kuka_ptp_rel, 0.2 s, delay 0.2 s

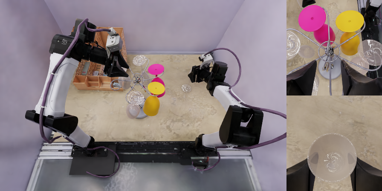R joints -10 84 51 5 -26 -13, 423 -305 169, 85 30 -43, 34 -94 0, 51. L joints -17 95 122 -81 62 50, 265 78 398, -1 -92 -39, -100 0 2, 40. Camera -112 11 856, 48 -1 -87, -1 -100 0

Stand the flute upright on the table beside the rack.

R: PTP_REL {A1 -0.73, A2 -1.93, A3 -0.87, A4 -1.32, A5 -0.70, A6 -0.39}
R: GRIP(88.8)
L: PTP_REL {A1 -2.31, A2 1.86, A3 -1.25, A4 2.17, A5 0.28, A6 0.93}
L: GRIP(40.2)
